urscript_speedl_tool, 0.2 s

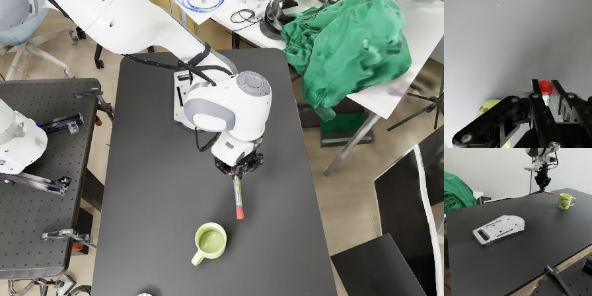R 46 789 321, -5 99 -15, 99 7 10, 17. Camera 927, 0 89 46, 100 0 0

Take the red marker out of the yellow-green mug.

speedl(in_tool([0.080, 0.079, 0.091, -0.02, -0.38, 0.29]), a=5)
rq_move(255)
